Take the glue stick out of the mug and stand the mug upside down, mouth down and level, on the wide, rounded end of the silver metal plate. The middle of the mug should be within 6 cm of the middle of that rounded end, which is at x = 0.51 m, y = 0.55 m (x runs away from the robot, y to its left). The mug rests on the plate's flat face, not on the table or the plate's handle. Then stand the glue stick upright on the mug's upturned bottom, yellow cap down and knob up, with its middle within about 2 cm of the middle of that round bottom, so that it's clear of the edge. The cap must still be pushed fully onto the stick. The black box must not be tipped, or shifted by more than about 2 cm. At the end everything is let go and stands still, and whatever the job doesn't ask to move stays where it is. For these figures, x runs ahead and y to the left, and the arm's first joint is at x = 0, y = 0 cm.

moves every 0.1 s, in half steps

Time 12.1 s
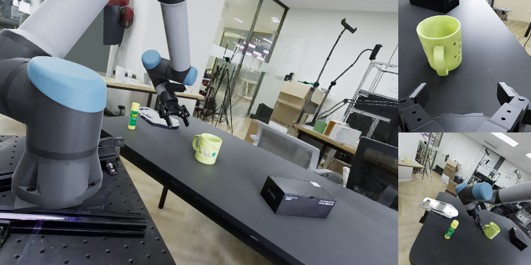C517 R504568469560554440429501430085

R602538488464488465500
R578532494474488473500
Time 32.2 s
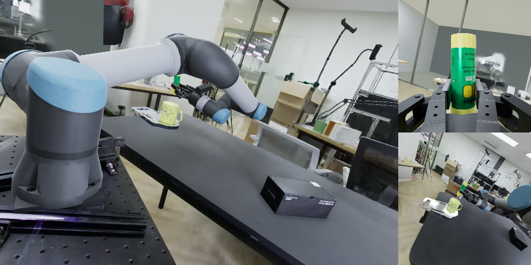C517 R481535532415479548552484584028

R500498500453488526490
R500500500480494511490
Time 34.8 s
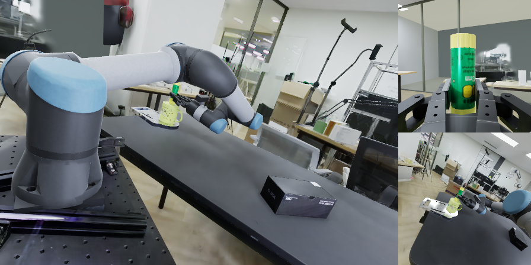C517 R481547532415479548549500587028

R500500500500500500540
R500500500500500500540
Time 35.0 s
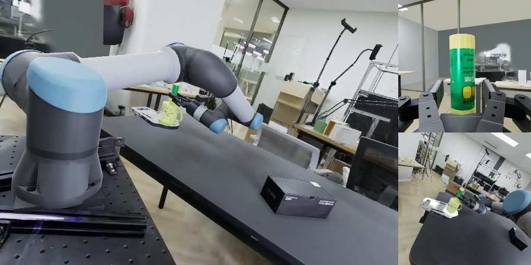C517 R481547532415479548549500587056

R510492493500500500535
R521484488500500500523
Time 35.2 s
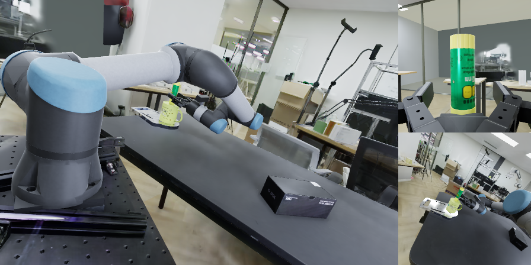C517 R482547532415479548549500587080

R547462474500500500510
R567444463
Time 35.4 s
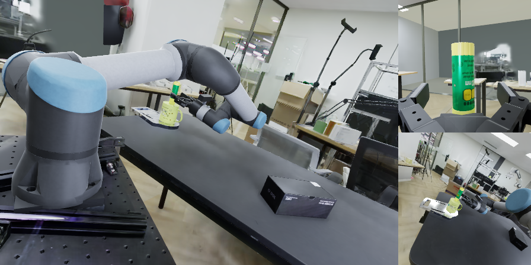C517 R486544529415479548549500587085

R576434458
R570438460
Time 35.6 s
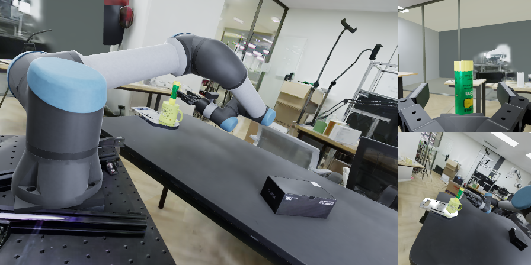C517 R492539526415479548549500587085

R541460477
R520480489
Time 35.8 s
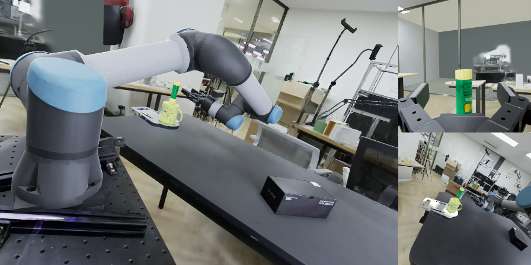C517 R496536524415479548549500587085

R504494499
R504494499
R504494499
R504494499
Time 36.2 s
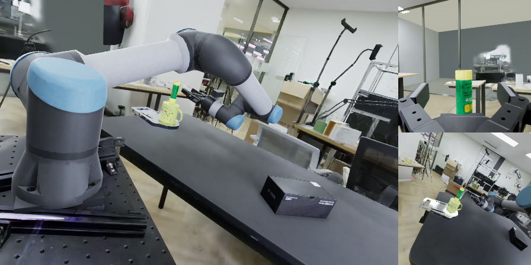C517 R496536524415479548549500587085

R501496499
hold
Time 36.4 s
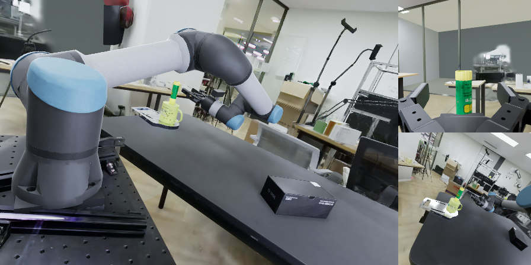C517 R496535524415479548549500587085

hold
hold
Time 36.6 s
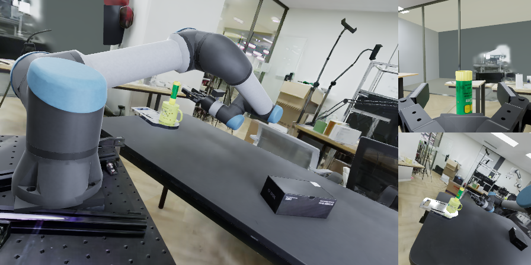C517 R496535524415479548549500587085

hold
hold
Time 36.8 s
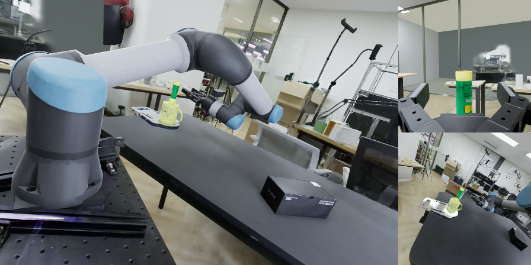C517 R496535524415479548549500587085

hold
hold
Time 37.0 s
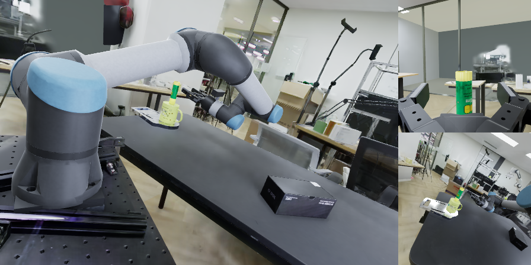C517 R496535524415479548549500587085

hold
hold
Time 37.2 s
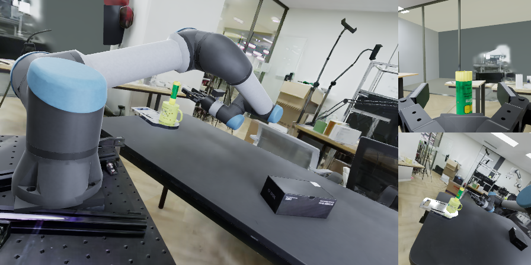C517 R496535524415479548549500587085

hold
hold
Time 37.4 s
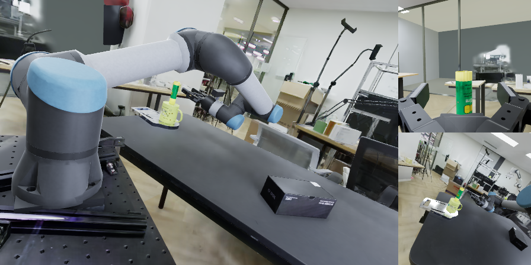C517 R496535524415479548549500587085

hold
hold
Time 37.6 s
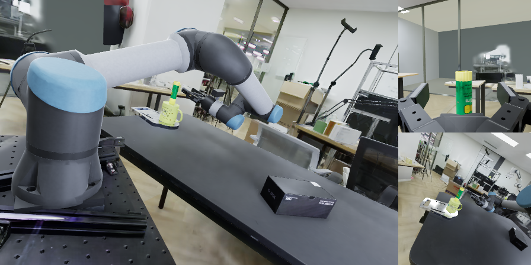C517 R496535524415479548549500587085

done
